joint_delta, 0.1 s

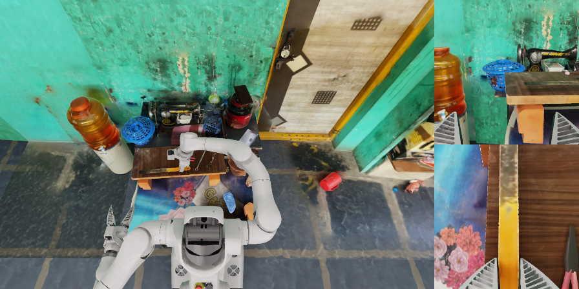R joints 42 3 -105 -72 57 -57 40, 456 169 161, -3 21 -98, 100 9 -1, 24. L joints 139 31 -18 -106 -44 -53 -9, 203 467 197, 98 3 -21, 3 -100 0, 108. Camera -163 -19 1507, 51 -3 -86, -1 -100 3

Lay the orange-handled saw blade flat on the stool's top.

R495507494516494508506476 L500500500500500500500502
